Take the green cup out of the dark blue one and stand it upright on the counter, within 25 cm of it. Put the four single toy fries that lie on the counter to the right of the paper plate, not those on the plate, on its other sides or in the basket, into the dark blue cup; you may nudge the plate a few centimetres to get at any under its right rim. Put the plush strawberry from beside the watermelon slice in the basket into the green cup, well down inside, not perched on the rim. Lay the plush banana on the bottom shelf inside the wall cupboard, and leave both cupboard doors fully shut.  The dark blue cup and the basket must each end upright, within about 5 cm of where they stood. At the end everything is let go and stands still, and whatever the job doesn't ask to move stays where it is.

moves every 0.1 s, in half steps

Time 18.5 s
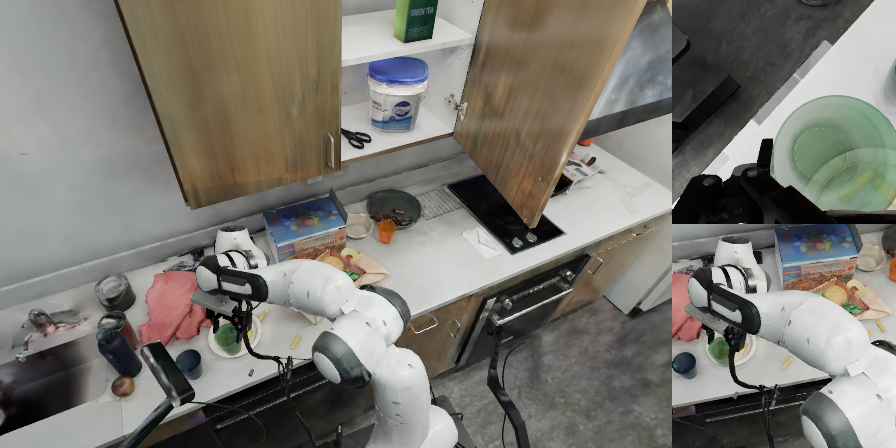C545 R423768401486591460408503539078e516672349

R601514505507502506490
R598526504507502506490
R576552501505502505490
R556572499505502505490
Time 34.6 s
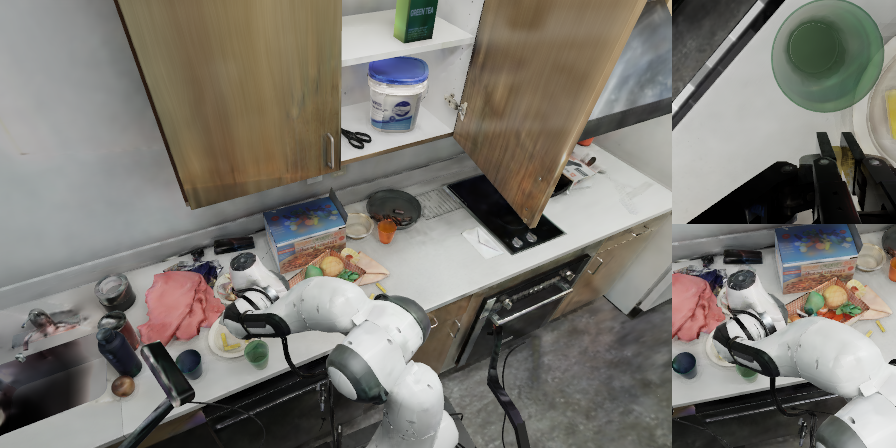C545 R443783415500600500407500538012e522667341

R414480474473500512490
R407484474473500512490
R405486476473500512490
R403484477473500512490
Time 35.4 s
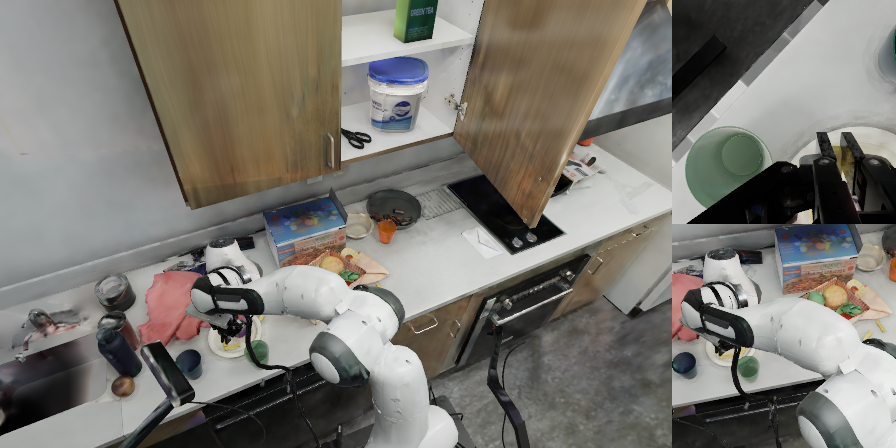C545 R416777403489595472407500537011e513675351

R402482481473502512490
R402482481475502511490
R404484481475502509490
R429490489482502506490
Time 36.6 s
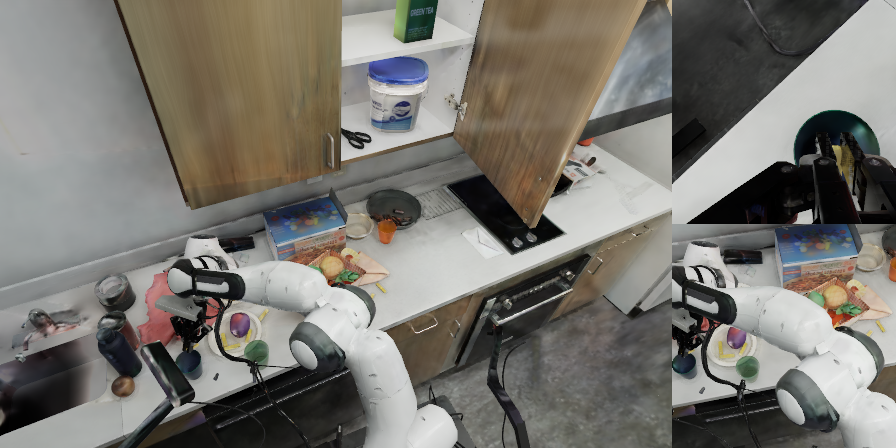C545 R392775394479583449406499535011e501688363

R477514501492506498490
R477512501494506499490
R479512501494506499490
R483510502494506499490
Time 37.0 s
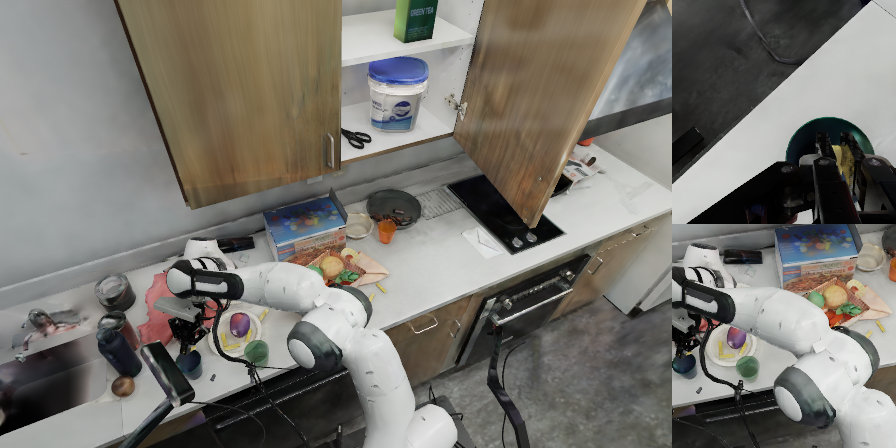C545 R389777393479581446406499535011e500691365

R486506505496506499490
R490502506499506498490
R492500506499506498490
R493500504499506498490
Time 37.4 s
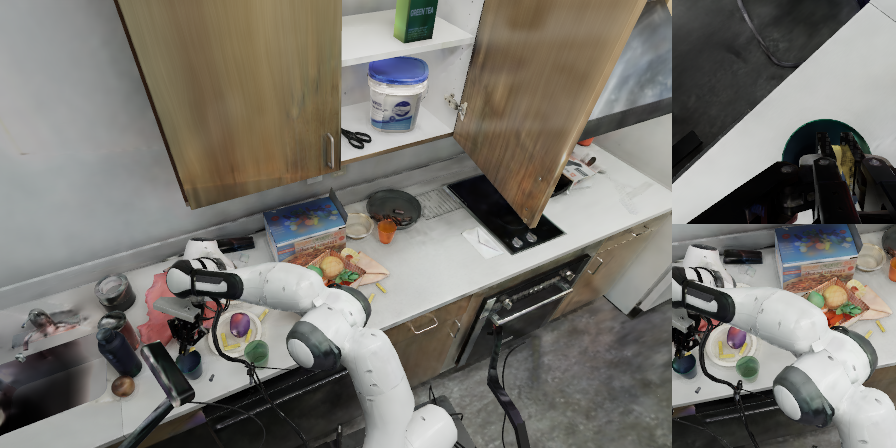C545 R389777393478581445406499535011e499692366

R495500505499506498490
R495502505499506496490
R497502503
hold
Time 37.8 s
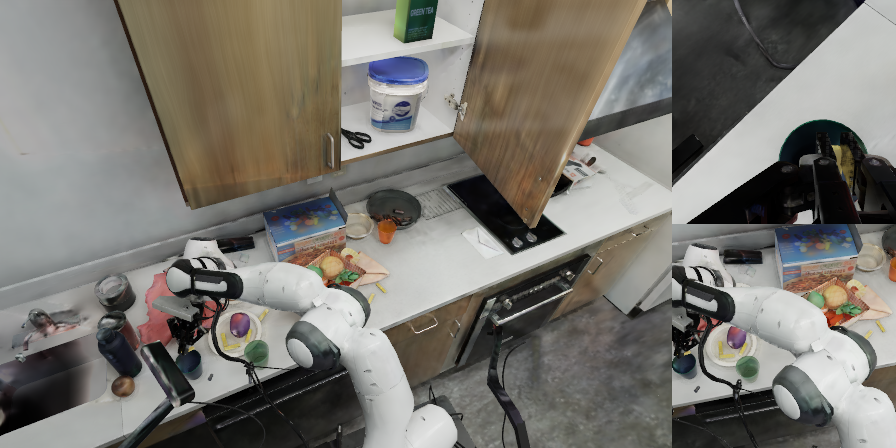C545 R388777394478581445407500537011e499692366

hold
hold
R503500503
hold
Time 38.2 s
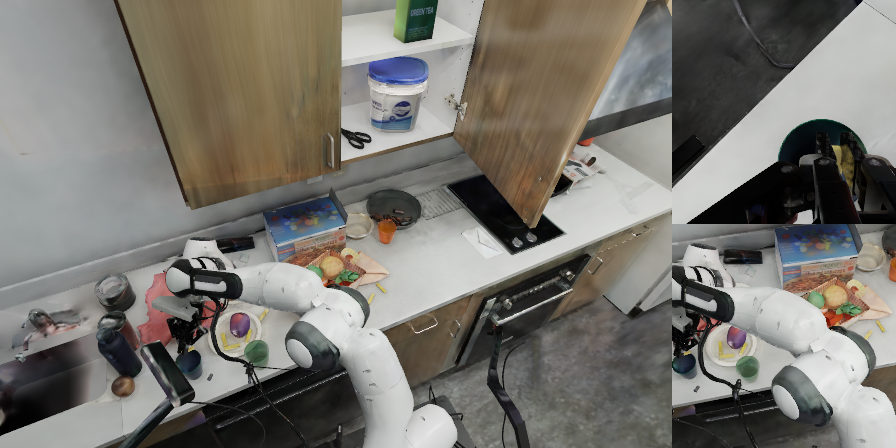C545 R388777394478581445408501538011e499693366

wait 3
R496506491
R492510480
R492530480
R493550484
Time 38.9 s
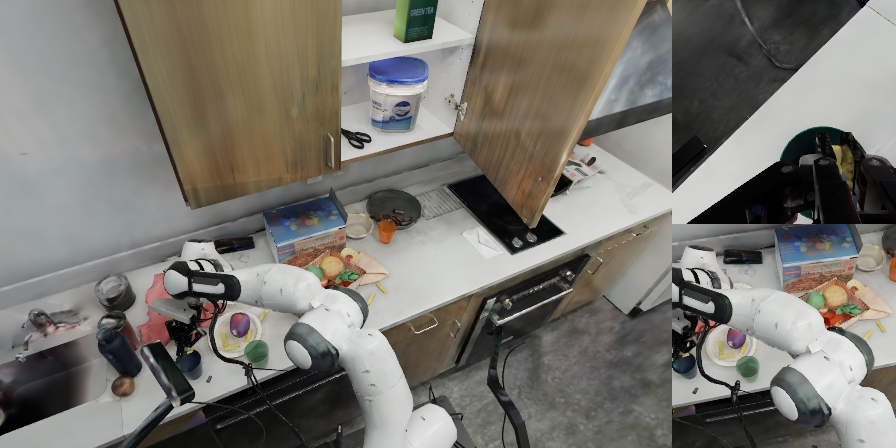C545 R387778392479581445407501537011e498693366

R496568493
R496578501
R497580503
R497578505505500505490
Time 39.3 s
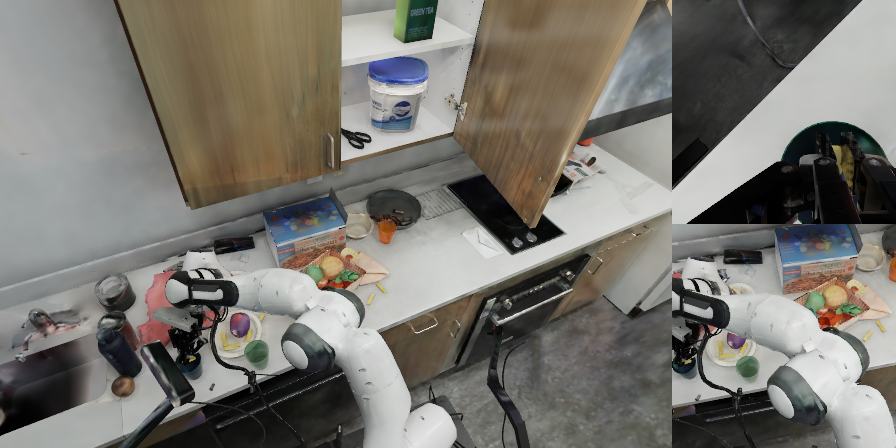C545 R387788391480580444408504538011e496696367

R497556503504498507490
R497534503504498507490
R499516504507498506514
R499506504507498506509
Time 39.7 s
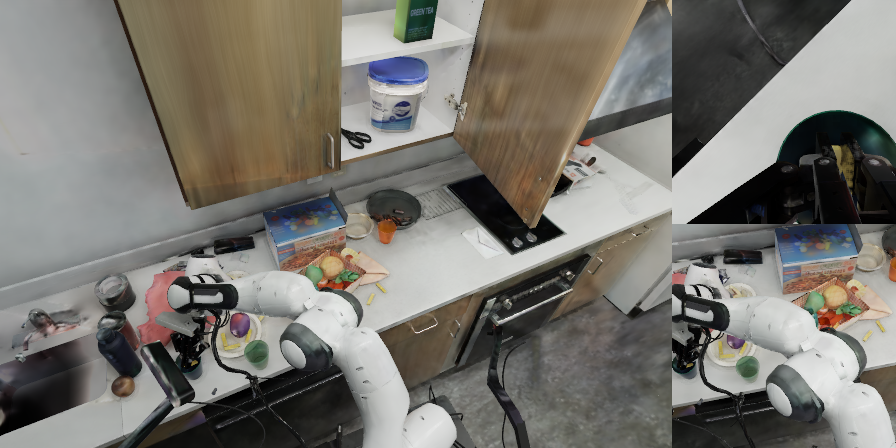C545 R387793391480580444408504539015e495698368

R499504504507498506509
R499504504507498506500
R501504502505498505500
R504502499
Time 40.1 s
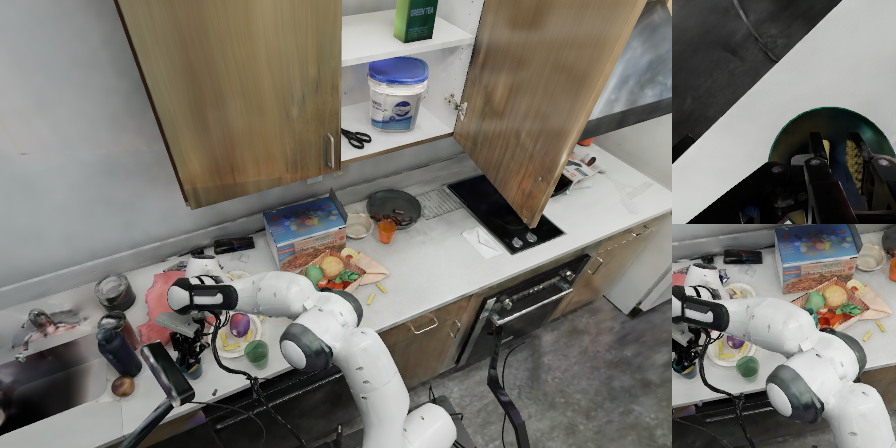C545 R386794392478581445408501538020e495698368

R507498497
R507496497
R504496499
R504496501
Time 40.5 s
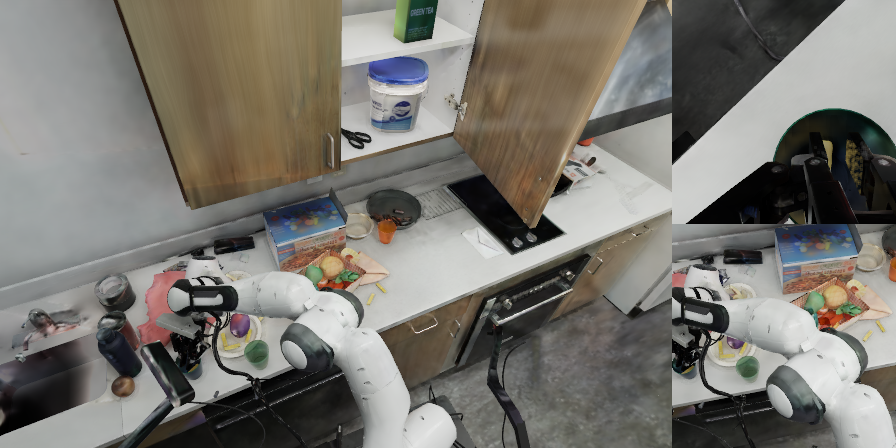C545 R386794391478581446407500538020e496696367

R513462515502500499500
R524426528505502497500
R542424547512502493500
R560436557517504488500
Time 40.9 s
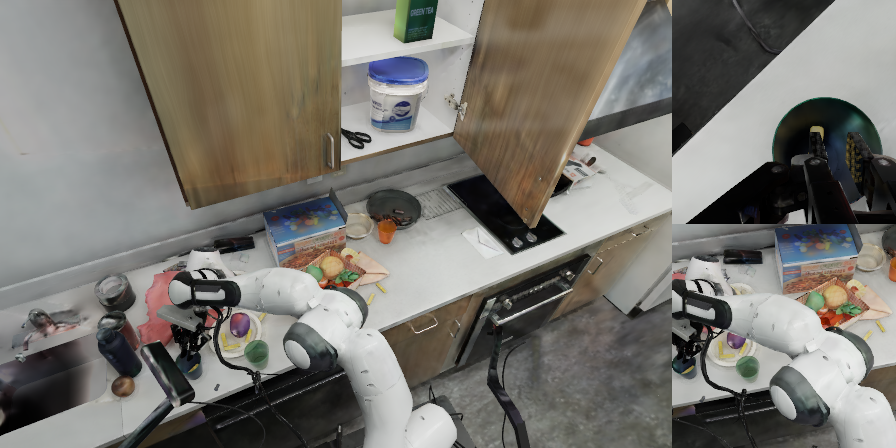C545 R388786396477584450408497538020e498693366

R572464562518504484500
R576488561516506483500
R576504559514506483500
R576512561516506483500
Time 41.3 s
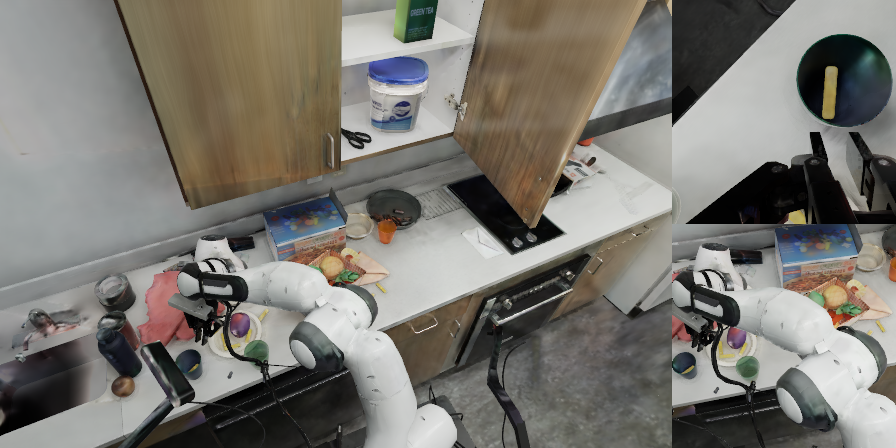C545 R399783407480589459408498540020e502688363

R571514564518506484500
R567512565520506484500
R564510567522506487509
R562510568522508487509
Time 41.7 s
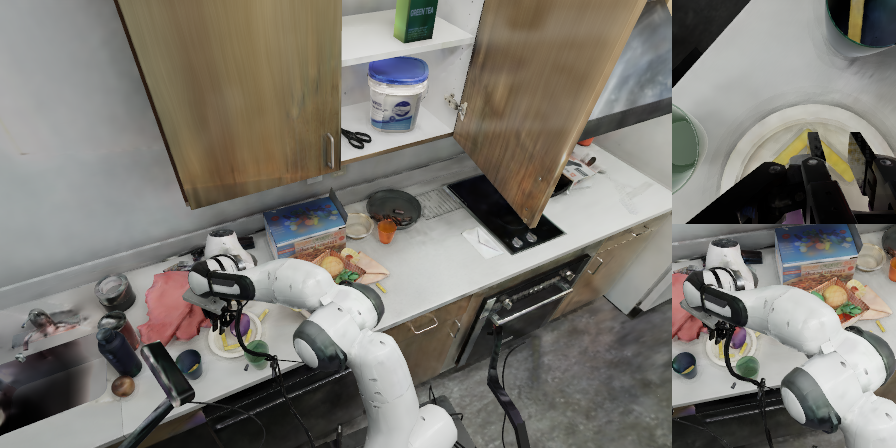C545 R409785418486594469409500541026e505685362

R564510568522508487507
R564510568522508487500
R562510568522508487500
R560510568522508487500
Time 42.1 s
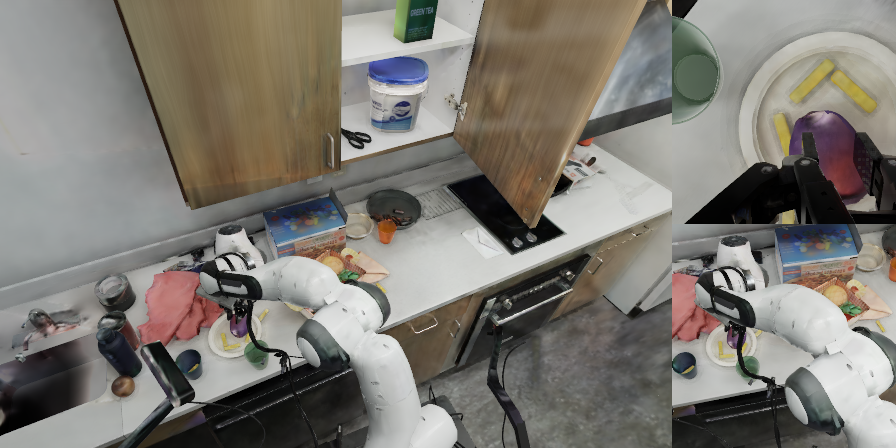C545 R418786427489597478410500543029e507683362

R560512568522508487500
R560514568522508487500
R558520567522508487500
R556528567524508487500
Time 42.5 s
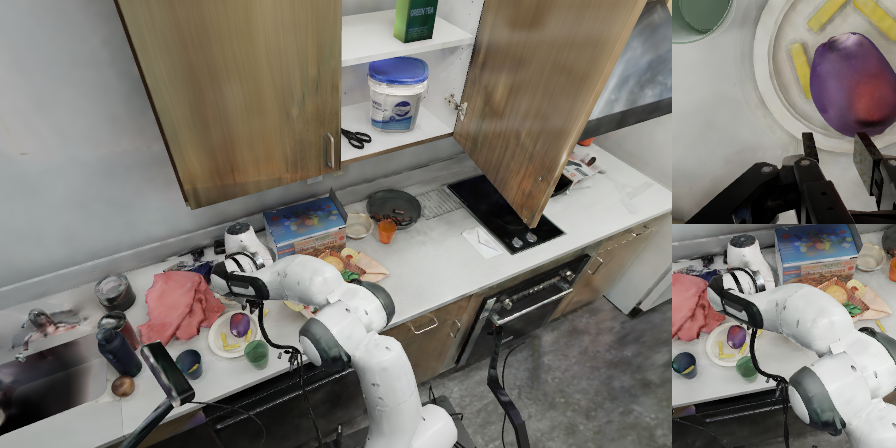C545 R430788439495599491411500545029e509682361

R537522546516508492500
R527532535512508493500
R520536527512506493500
R518540529512506493500
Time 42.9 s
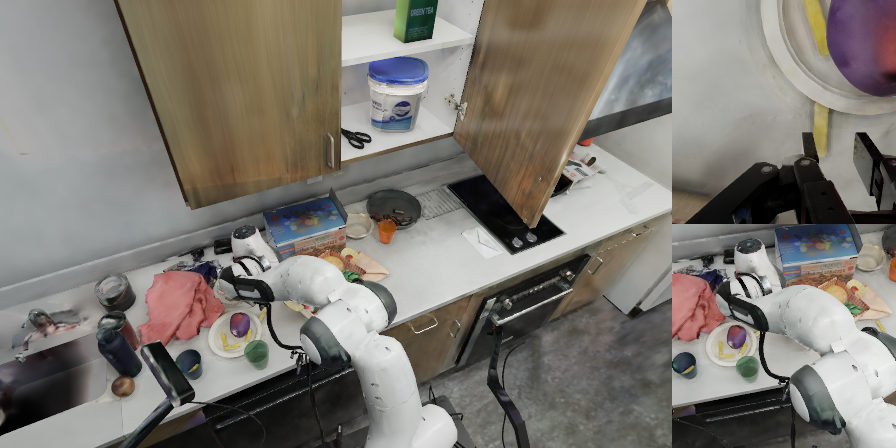C545 R435792445498600497411499546029e509682362

R510534521508506494500
R501536515505504495500
R493536513503504497500
R491538512
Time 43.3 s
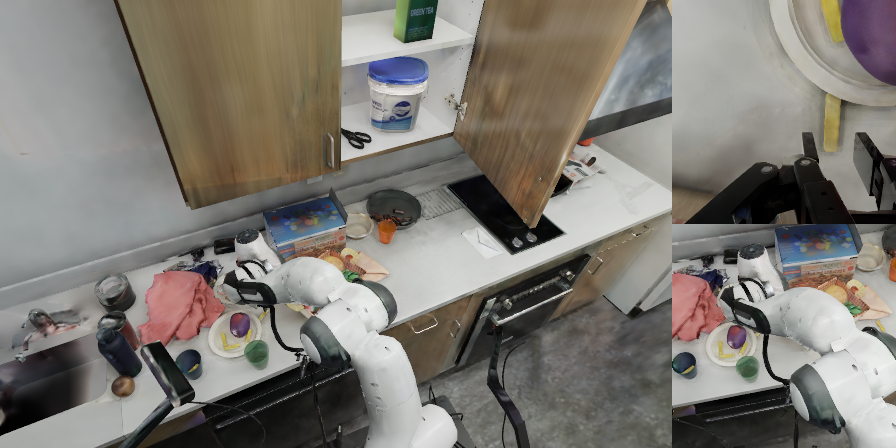C545 R438795446499600499412499547029e510682362

R490538514
R489536514
R489536514
R489534514
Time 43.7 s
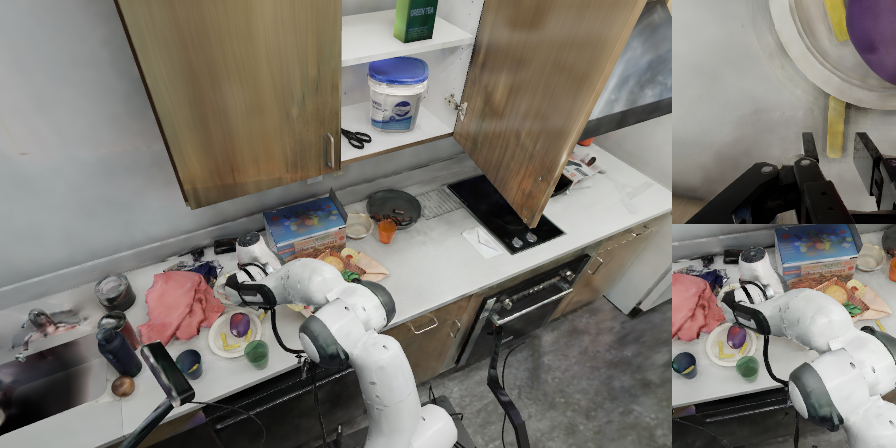C545 R438799446499600499412499547029e509683363

R489534514
R489528514
R489522514
R489516512
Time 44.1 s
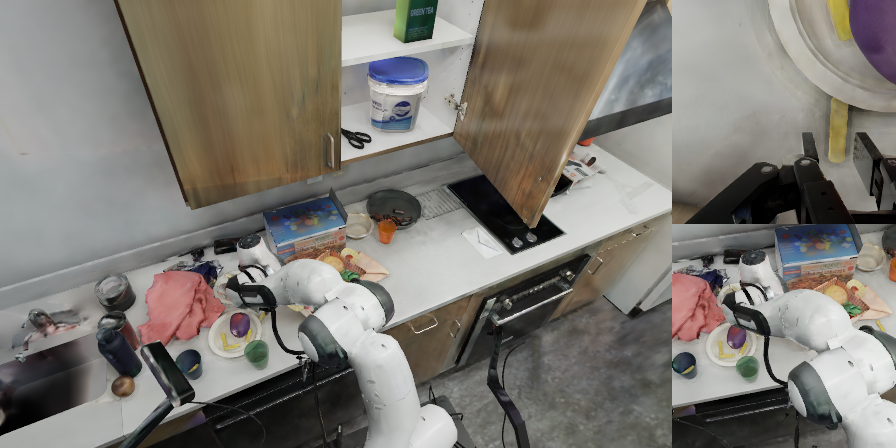C545 R438801446499600499412499547029e508684364

R489514512
R487512511
R486508509
R486504505
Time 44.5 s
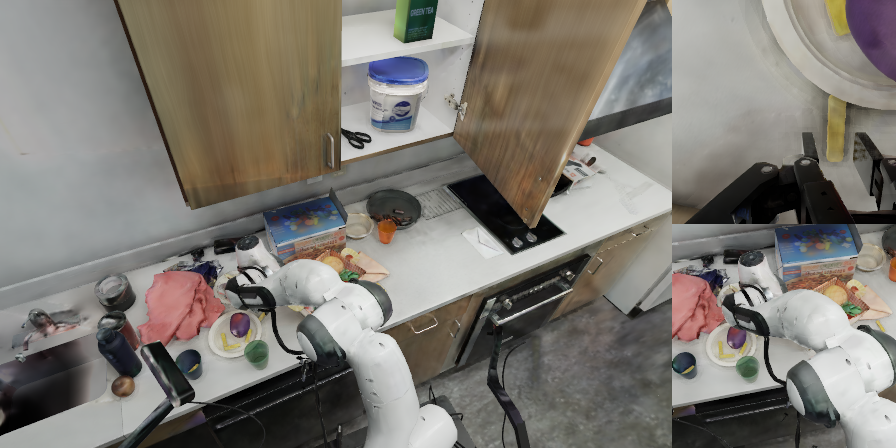C545 R437803448500600500412500548029e507686365

R491500502
R496498501
hold
R503498497
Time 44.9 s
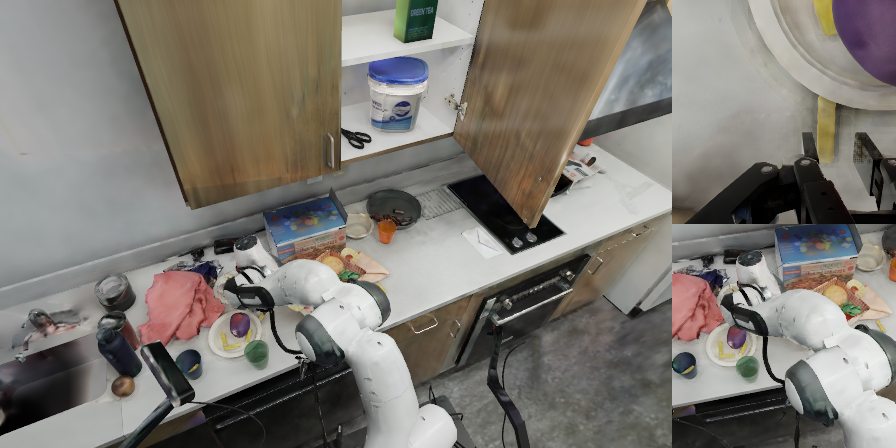C545 R436803448500600501413499548029e507686365

R505498497
R505498495
R505498495
R505498495
R505498495
R505498495
R505498497
R503498497
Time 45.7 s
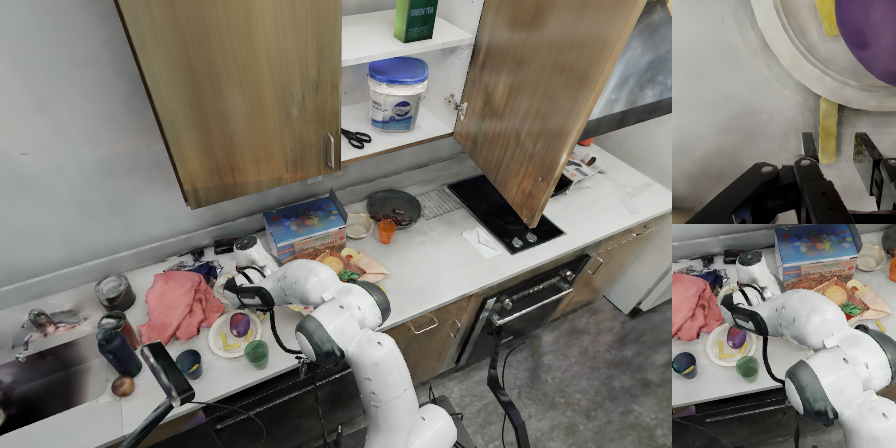C545 R436803448500600500413500548029e507686365

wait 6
R502512500
R501524502
R501532504
R500536508
R497538512
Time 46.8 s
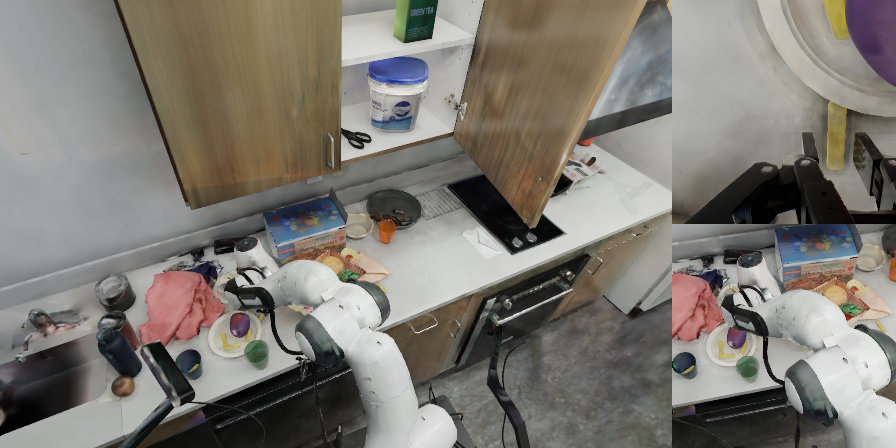C545 R437805447501600499413501549029e507687366

R495536513
R492534515
R490532516505500503500
R490530518505500503500
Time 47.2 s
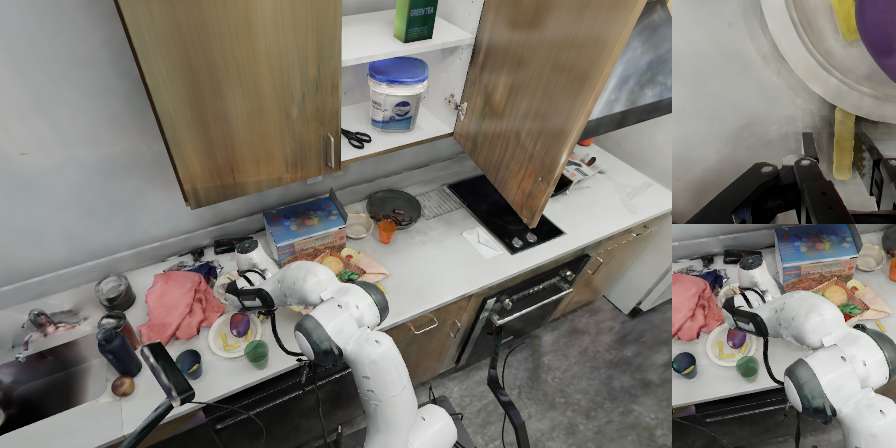C545 R438808447502600498413502549029e506688366

R490530516505500503500
R490526516505500503500
R490522516505500503500
R492518517505500503500
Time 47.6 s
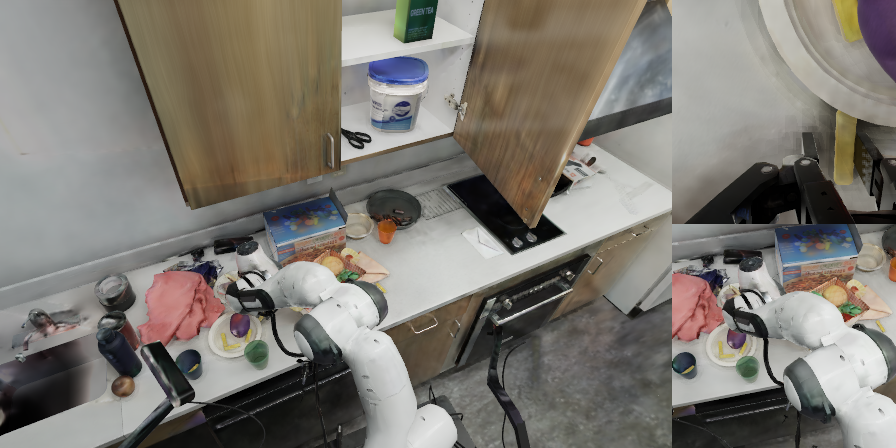C545 R438810447502600498413502548029e506689367

R492516517505500503500
R493514513
R496510509
R499504506
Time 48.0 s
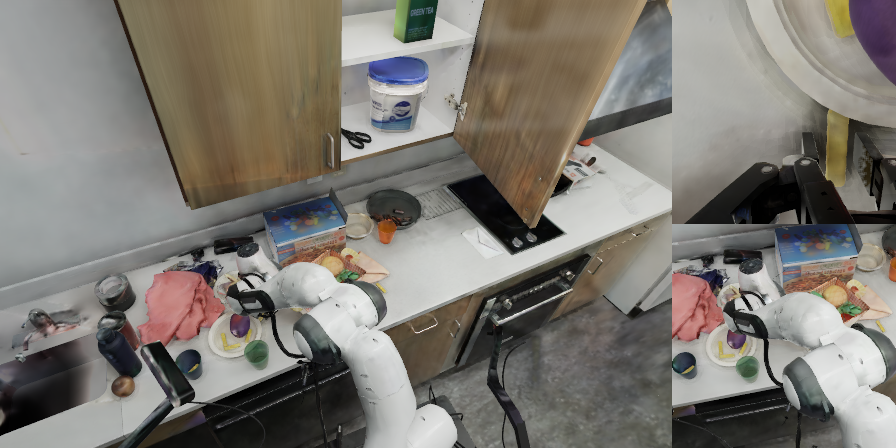C545 R437811448500600500412500548029e505690368

R499502504
hold
hold
hold
R500502502500500500470
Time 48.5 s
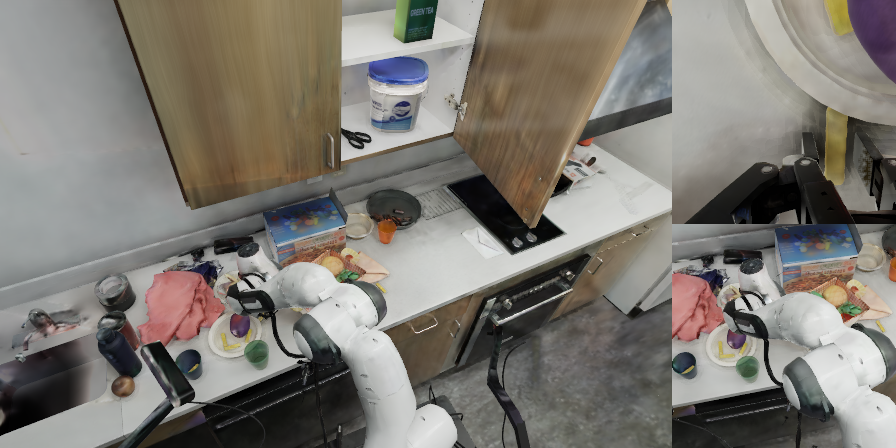C545 R437811449500600501412500548028e505690368

R500502502500500500470
R500502500500500500473
R500498498500500500483
R499498496500500500488
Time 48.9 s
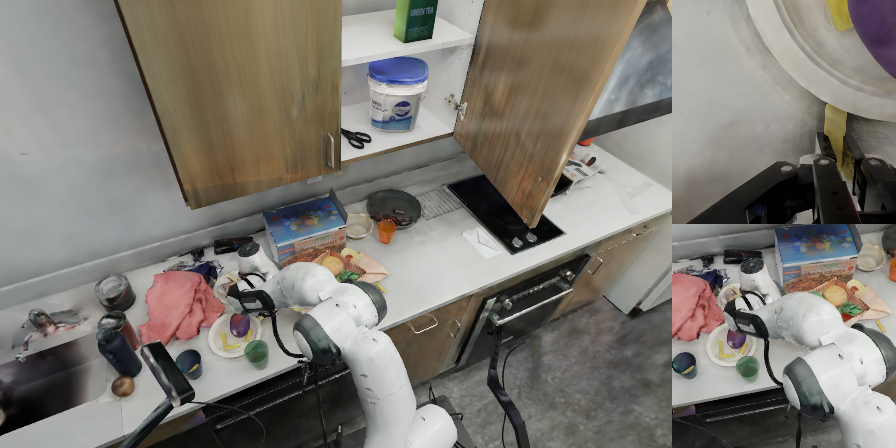C545 R437811449500600501413500549011e505689368

R499498496500500500488
R499498496500500500488
R499498496
R499498496
R499498496
R499498496
R506494501
R513492507
R515456508
R515420508
R503376497
R497346479
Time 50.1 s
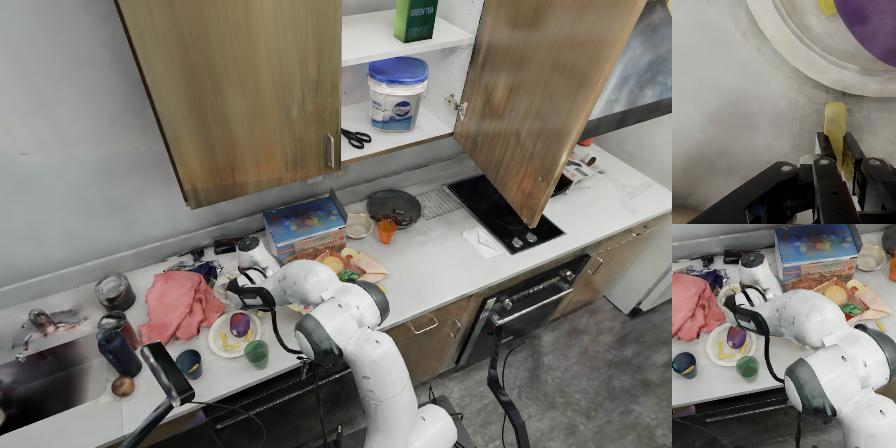C545 R437803451499600503413498549011e507687366

R480362454488490499490
R465390432483484502490
R466434436483484502490
R458464433481480504490
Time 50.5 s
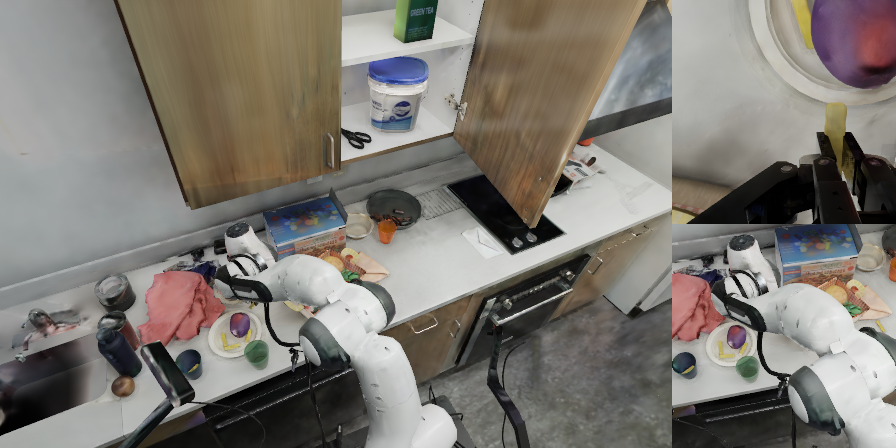C545 R432787445499600500411500545011e509682361

R453478429479478503490
R445480421478478505490
R437480419478476505490
R433484418476476505490
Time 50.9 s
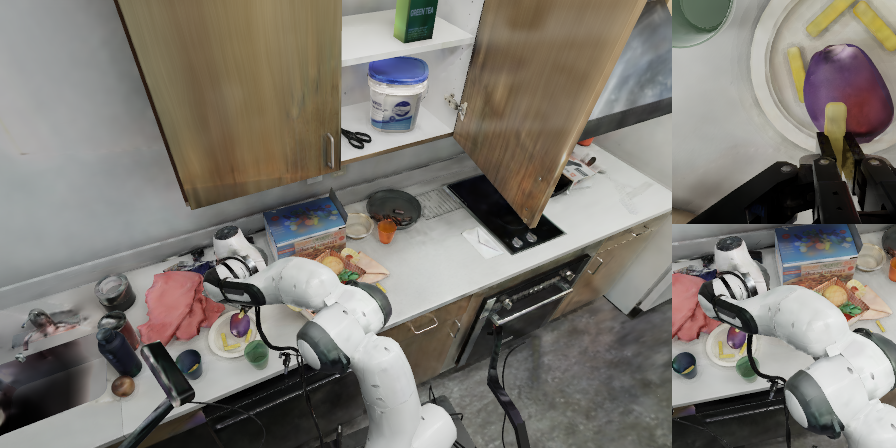C545 R425786436499600494408501539011e507682360

R432486420476474505490
R432486422476474507490
R432486422476474507490
R432486422476476507490
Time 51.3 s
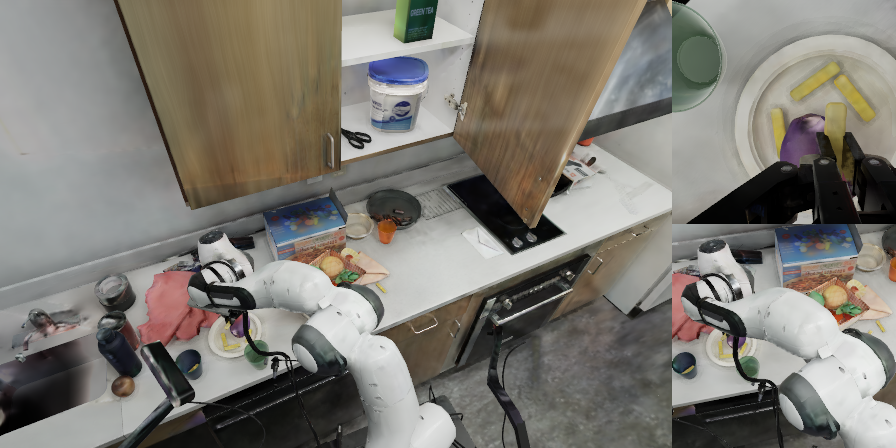C545 R415785424499599486404503528011e504684360

R430484422476476507490
R430484422476474507490
R430482422476474507490
R430482424478476507490
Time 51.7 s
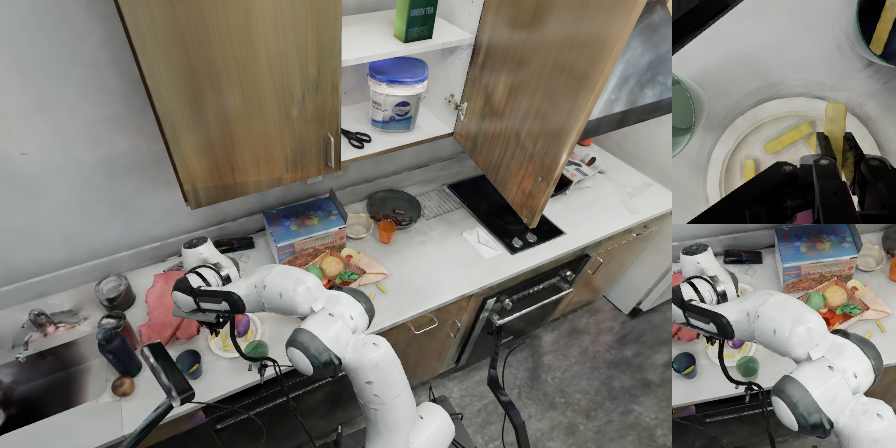C545 R405785413499598478402503518011e500687360

R430482424478478507490
R449484445482482506490
R455484448483484504490
R460484454485484505490
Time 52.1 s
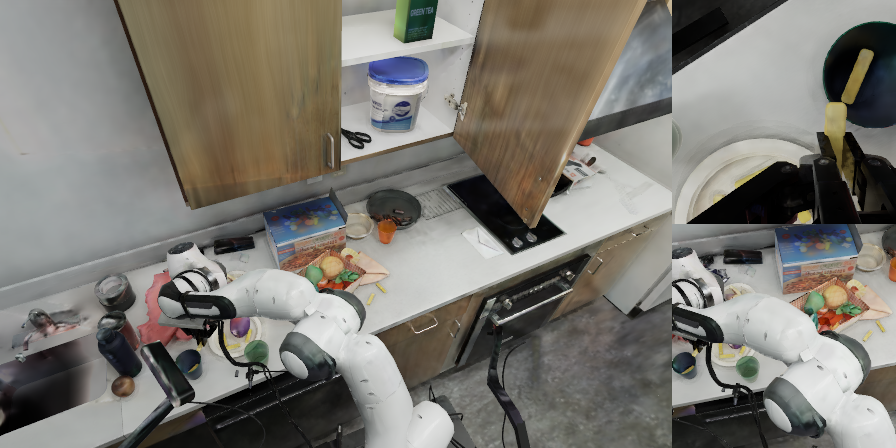C545 R397785405500597474401503512011e496690360

R460482454485486505490
R466484459485488505490
R470484462485486505490
R475486465483486504490
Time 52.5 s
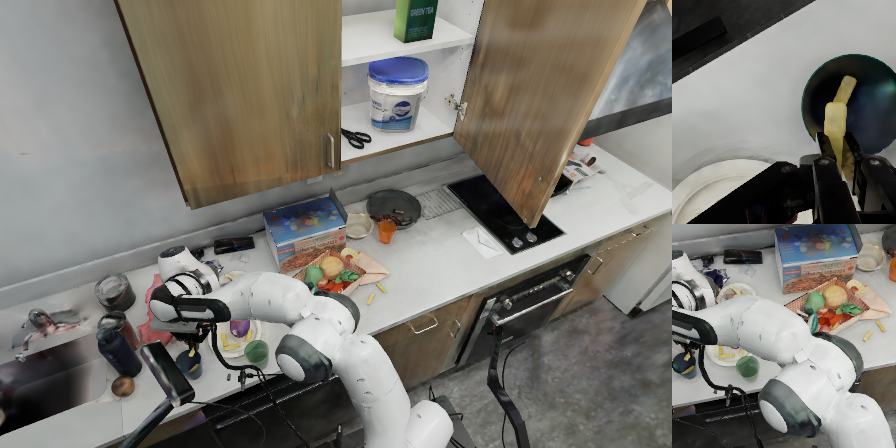C545 R393785400500596472400502508011e494693360

R477486468483486504490
R478488470485486505490
R480488473485486505490
R482486473485486505490
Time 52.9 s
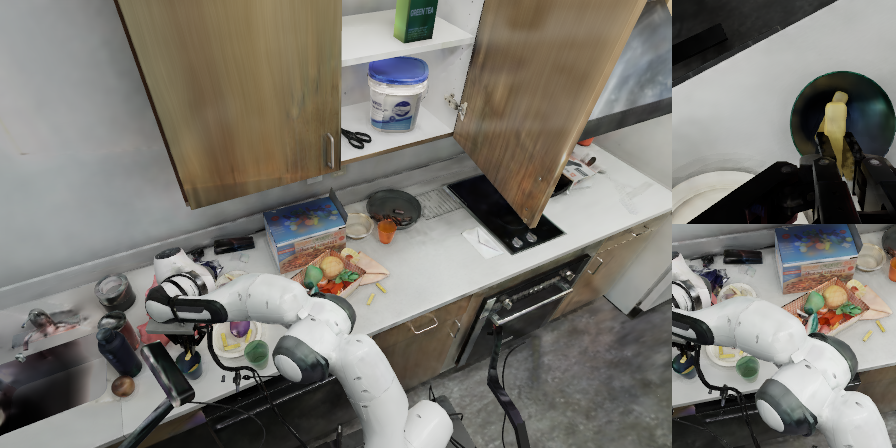C545 R390785398501595469400502504011e492695361

R482484473485486505490
R484484474485488505490
R487484478486490505490
R492482482488492505490
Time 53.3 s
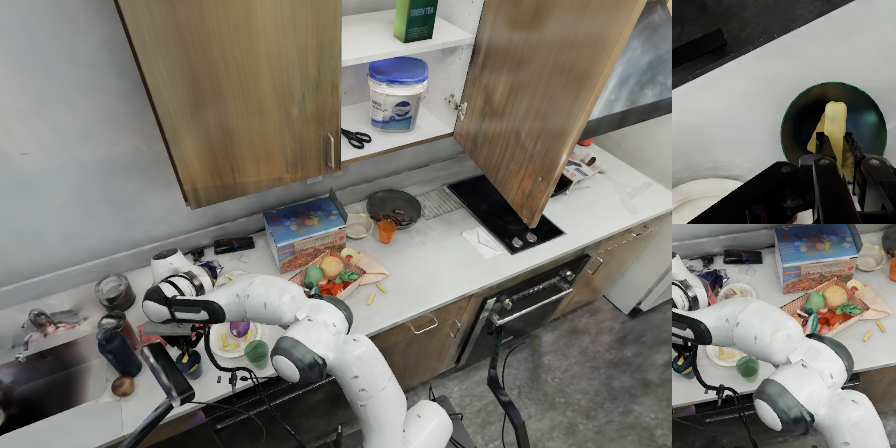C545 R389786396501594467400502502011e490697361

R495482485489492504490
R495480485489492504490
R495480485489492504490
R495482485489492504490
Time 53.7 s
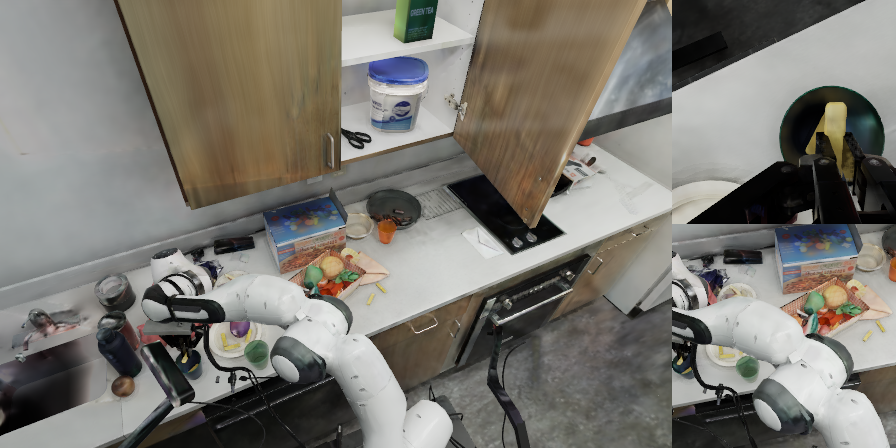C545 R388785395501594465400501501011e490697362

R496486489491494504490
R497490493495496503490
R499496498
hold
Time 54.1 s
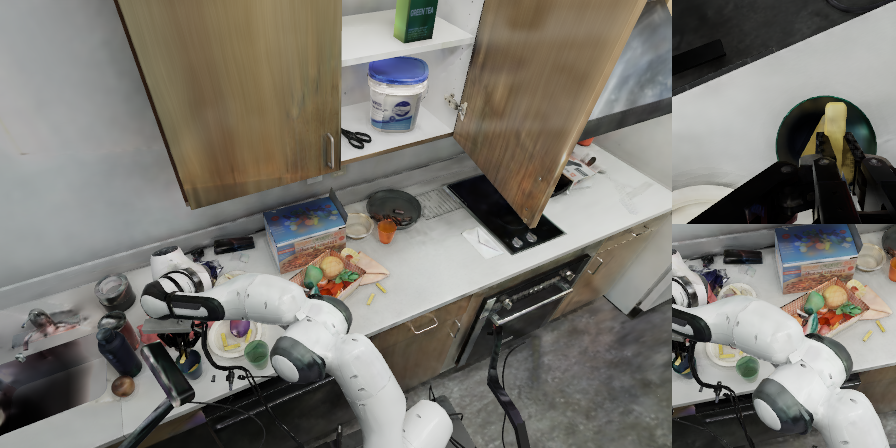C545 R388783394501593463400500498011e490698362

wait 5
R502514500
R502530499
R502544499
R500554500
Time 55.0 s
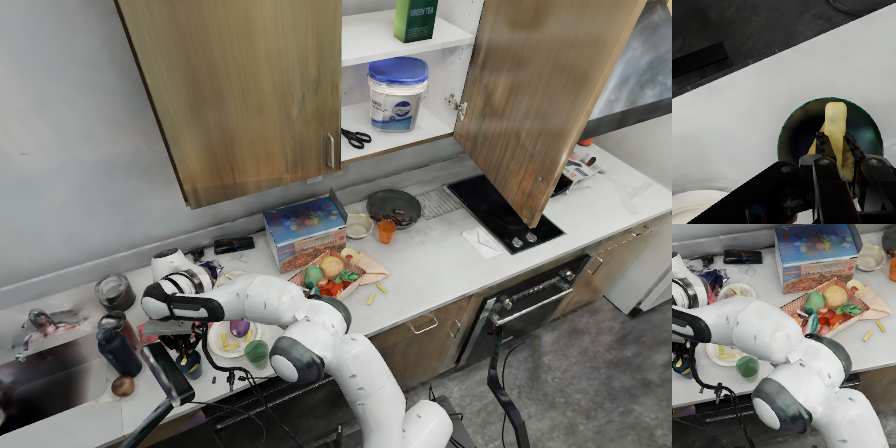C545 R388786394502592462400501498011e490699362

R500558502
R500558502
R499540504
R499524504
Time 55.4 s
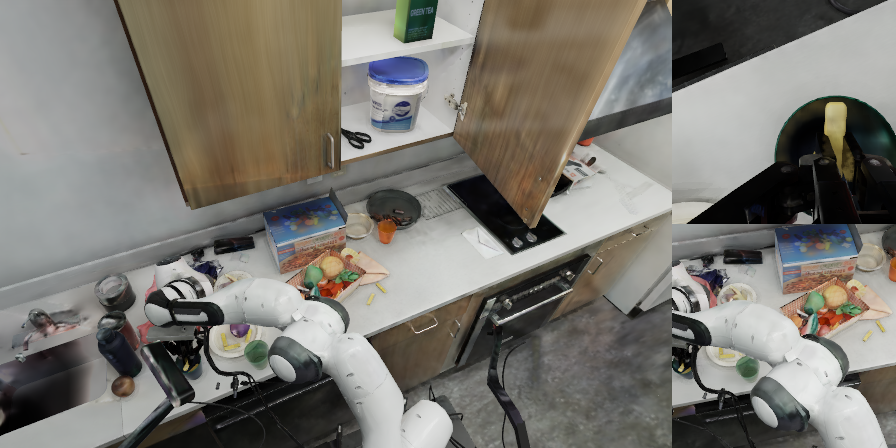C545 R388794393502592461400501498011e488701363

R501512506505502503514
R501506506505502503509
R501506506505502503509
R505504503
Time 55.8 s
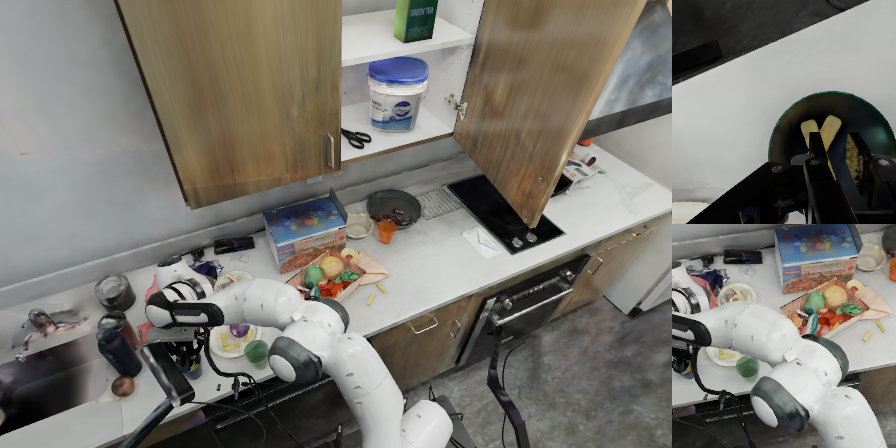C545 R387795394500592462400500499020e488701363

R508500502
R508496502
R508494502
R506494501
